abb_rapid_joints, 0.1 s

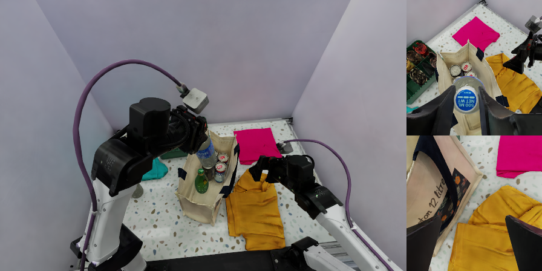R joints 16 54 47 -21 -2 20, 300 -197 231, 83 28 -48, 14 -94 -32, 85. L joints -41 101 152 -73 5 2, 292 39 493, 64 -67 -38, -72 -69 1, 29. Camera -42 51 901, 62 -4 -78, -9 -100 -2
T_ROB_R: MoveAbsJ [15.9,54.2,47.2,-21.4,-2.3,20.4], vmax, fine, tool0;
T_ROB_R: g_MoveTo 85.2;
T_ROB_L: MoveAbsJ [-40.6,101.1,152.0,-73.3,5.4,1.9], vmax, fine, tool0;
T_ROB_L: g_MoveTo 29.3;

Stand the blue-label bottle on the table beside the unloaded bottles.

T_ROB_L: MoveAbsJ [-35.8,95.5,151.4,-70.9,2.5,0.7], vmax, fine, tool0;
T_ROB_L: g_MoveTo 0.0;
